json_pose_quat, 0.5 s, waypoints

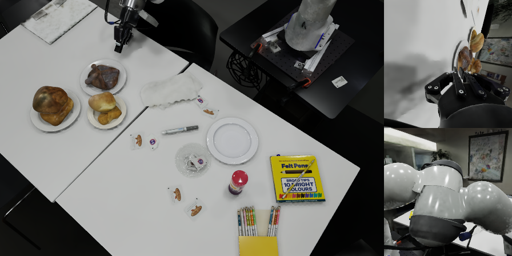R 569 -508 45, 77 28 -57, 54 20 82, 14. Camera 960 333 1037, -32 -33 -89, -72 70 0
{"arm": {"position": [0.569, -0.508, 0.045], "rotation": [0.268, 0.507, 0.727, 0.376], "gripper": 0.014}}

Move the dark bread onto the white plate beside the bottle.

{"arm": {"position": [0.605, -0.495, 0.012], "rotation": [0.271, 0.502, 0.722, 0.392], "gripper": 0.015}}
